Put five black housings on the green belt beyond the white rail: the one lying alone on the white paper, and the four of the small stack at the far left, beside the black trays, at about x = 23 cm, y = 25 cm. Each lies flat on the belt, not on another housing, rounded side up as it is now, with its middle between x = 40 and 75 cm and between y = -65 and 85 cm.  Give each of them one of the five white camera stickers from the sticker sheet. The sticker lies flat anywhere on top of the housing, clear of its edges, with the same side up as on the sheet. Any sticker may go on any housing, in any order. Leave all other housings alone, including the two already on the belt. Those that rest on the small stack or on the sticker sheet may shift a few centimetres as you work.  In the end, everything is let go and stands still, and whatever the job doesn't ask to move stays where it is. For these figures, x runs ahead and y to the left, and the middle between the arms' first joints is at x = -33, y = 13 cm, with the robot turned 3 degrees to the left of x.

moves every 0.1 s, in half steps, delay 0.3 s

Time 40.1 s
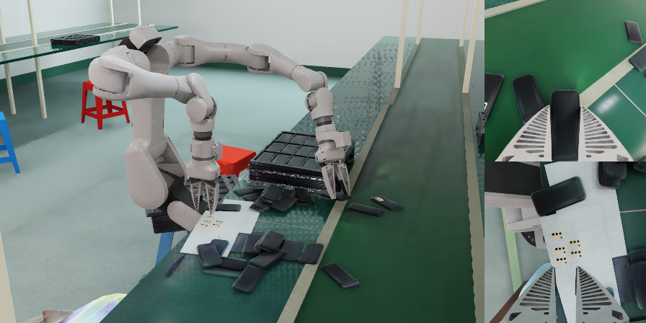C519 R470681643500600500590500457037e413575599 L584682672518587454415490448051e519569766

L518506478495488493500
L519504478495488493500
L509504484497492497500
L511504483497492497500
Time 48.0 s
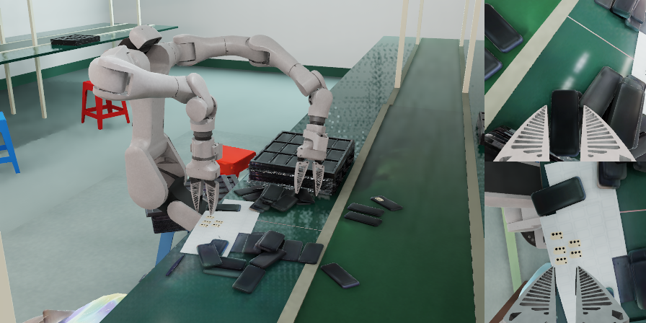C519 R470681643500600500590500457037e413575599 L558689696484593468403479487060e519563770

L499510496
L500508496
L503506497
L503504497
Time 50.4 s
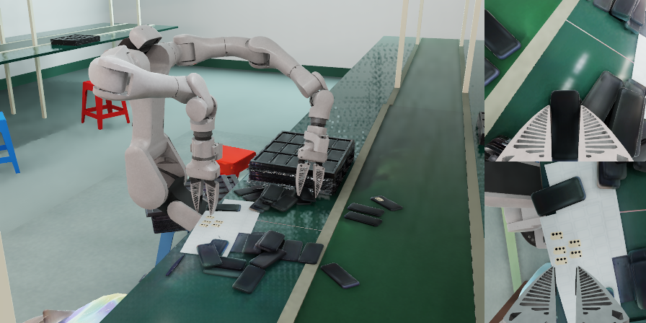C519 R470681643500600500590500457037e413575599 L558689693484593468403479489050e518564766

L502496499
hold
hold
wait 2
R500504506 L506492493499496498500
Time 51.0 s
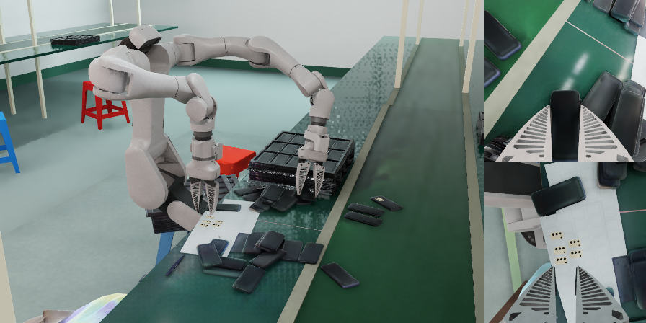C519 R470681643500600500590500457037e413575599 L558689693483593467403479488050e518563766

R503506514500498500500 L513486484498492494500
R498508518501496502500 L519484482495490493500
R497508516e524482502 L518484487496490495500
R499508515501498502500e522478502 L518486491496490495500
R511500513499496498500 L516490485496490495500
R506502515 L517494483495490493500
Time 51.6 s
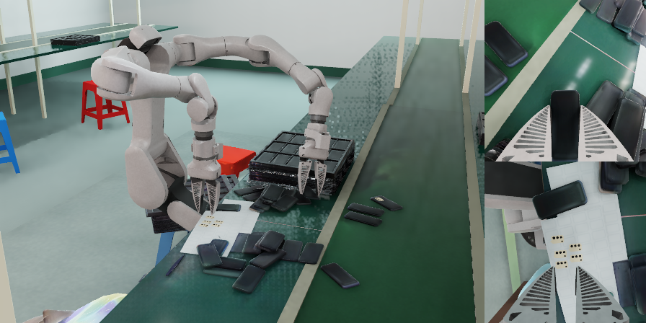C519 R470682646499600500591501458037e415575599 L560686689488593464403481484050e518562768

R502506516500496500500 L518498480497490493500
R497510516e526482505 L517500483498490494500
R498508518501496502500e528476507 L516498481496490495500
R512500515 L516498481496488495500
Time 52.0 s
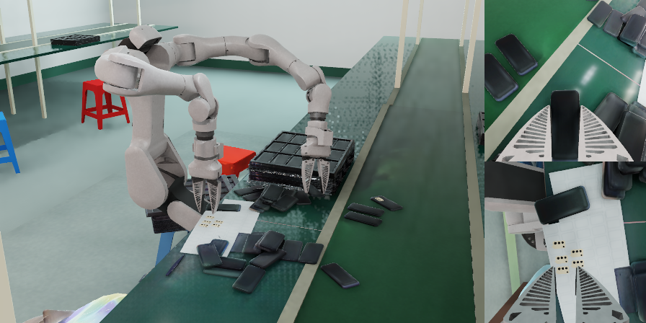C519 R472682649500600500592500460037e420572600 L564683685495592461404485478050e519562770

R508502514499496498500 L514502482496488495500
R503506514 L514506482496490495500
R497508514e524480508 L514506480496490495500
R497508516501496502500e527472509 L515504477495490493500
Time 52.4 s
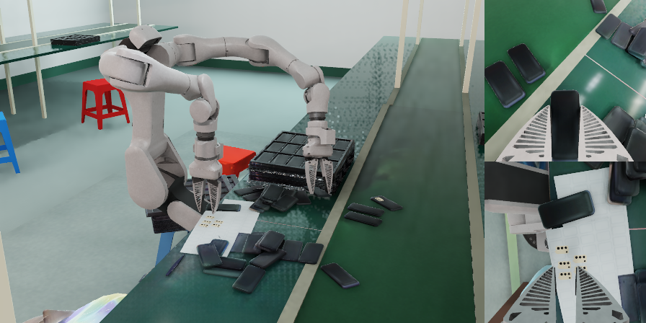C519 R472684652500600500593500463037e424569601 L568681680501591458405488471050e519562771

R513500512 L516504475495490493500
R509502512 L517504477496490495500
R502502510 L511504483497492497500
R497504510500498500500e519478510 L512504481496492495500
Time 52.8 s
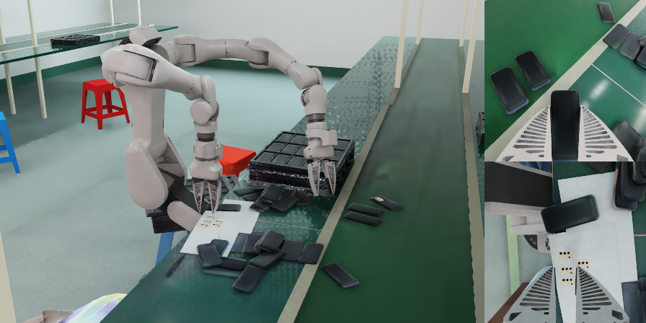C519 R472685655499600501593501465037e428567602 L571681676508589455407490464050e519564771

R499504509e521472511 L515504477496492495500
R512498508499496498500 L514504475496490495500
R507502508 L516502475495490493500
R501504508 L516504475495490493500
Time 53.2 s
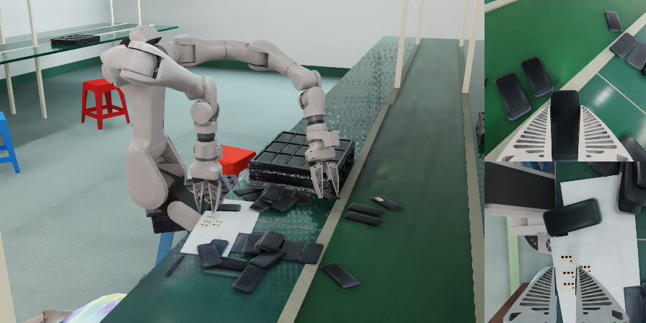C519 R472686657499600501594501465037e431565603 L574681672514588454409492459050e519566771

R500504511e519484510 L514504474496490495500
R499504509e517480511 L509504479497492497500
R506500504 L512502481496492495500
R503500503500498500500 L516502479495490493500
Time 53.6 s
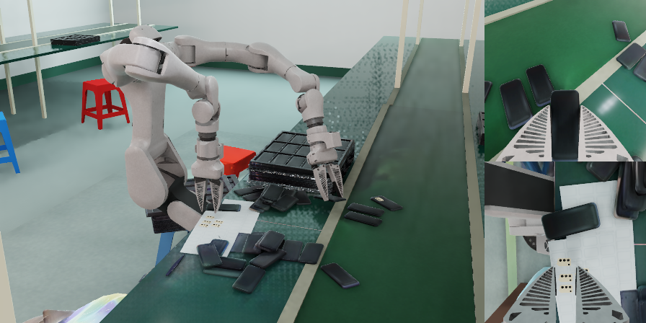C519 R472687659499600501594501467037e434562604 L578681666521585452413495452050e519569769

R501502504 L514502474493490494500
L514504474494490496500
R503502501e509486507 L514504474496490495500
R501504504e512484508 L516502475495490493500
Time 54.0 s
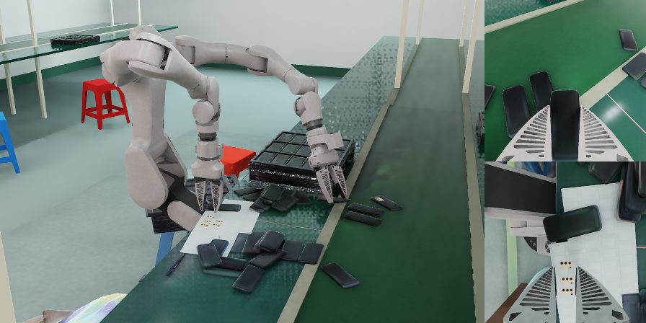C519 R473687660499600500595501467037e435560605 L581681663527583451415496447050e519570768

R505500502 L512502481496494495500
L510504481497492497500
R500500500 L515502477496490495500
R499500503 L515502473495490493500
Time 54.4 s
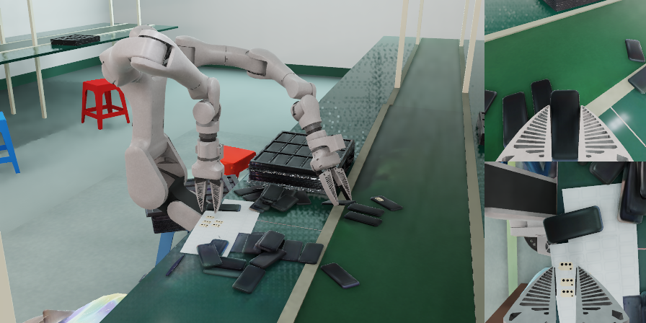C519 R473687660499600501595501468037e437558606 L584680658533580451419498442050e519573766

R501502502 L516504475496490495500
L515502473494488496500
L515502473493488494500
Re506490504 L510504481496492495500
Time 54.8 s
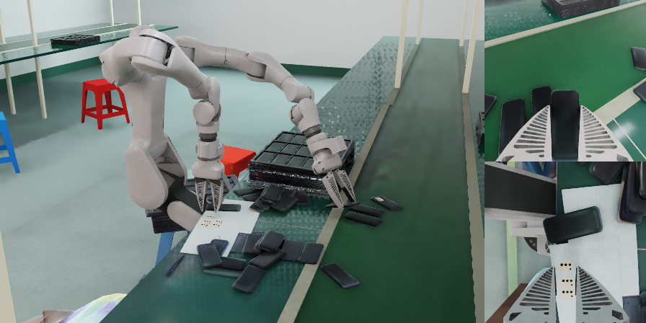C519 R473687660499600500595501468037e437558606 L587680654539578451423499437050e518576763

Re507490506 L511504483497492497500
R503498501 L516502479496490495500
L516502475496490495500
R500502500 L514502474496490495500
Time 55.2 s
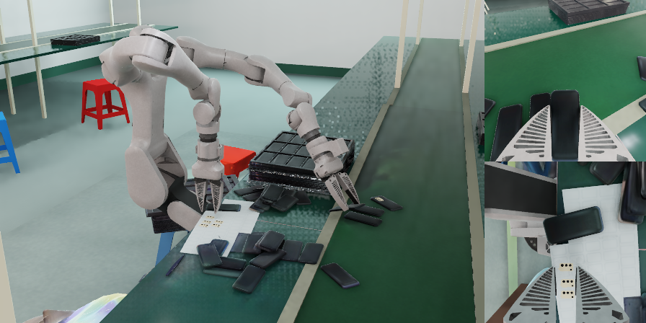C519 R473687661499600501595501468037e437558607 L590680649545575451427499431050e517579759

L515500473495488493500
L514502474495490493500
R499502503 L514508475496492495500
L518510478496492495500
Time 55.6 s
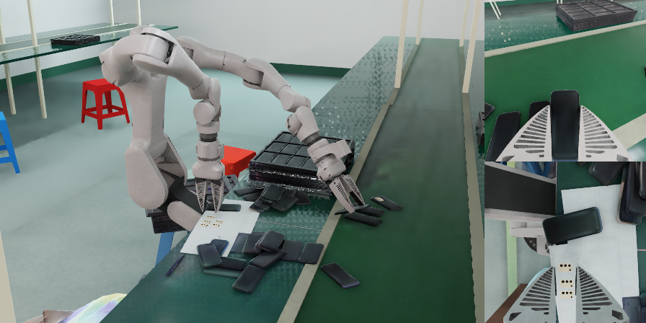C519 R473687661500600500595501468037e438557607 L593680644551572453432500427050e516581754

R499502503 L518512478497492497500
R499504503 L513520482
R499504503 L510524486
R500504504 L506528493
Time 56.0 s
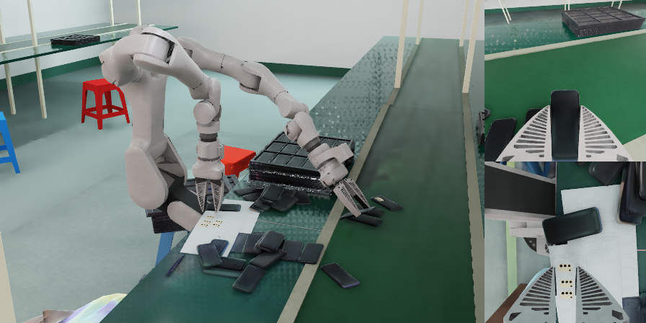C519 R474688661500600500595500468037e438557607 L597681640556569454437500423050e513583748

R500504504 L501526497
R500504504 L499526498
R501504504 L500526500
R502504506 L496528501
